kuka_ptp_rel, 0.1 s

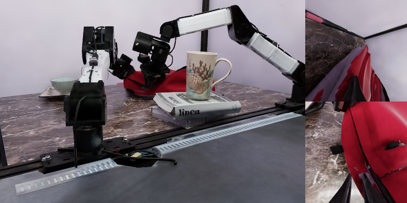R joints 61 146 134 -60 33 49, 377 23 64, 59 -7 -80, 2 -99 10, 25. L joints -27 161 142 -8 38 -52, 584 -10 89, 36 -86 -35, -21 -44 87, 0. Camera -552 563 269, 83 -49 -25, -51 -86 -1

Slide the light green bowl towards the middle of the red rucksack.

R: PTP_REL {A1 -0.39, A2 0.25, A3 -0.22, A4 1.14, A5 -1.04, A6 -1.09}
R: GRIP(26.2)
L: PTP_REL {A1 0.00, A2 0.09, A3 0.20, A4 -0.11, A5 -0.02, A6 0.00}
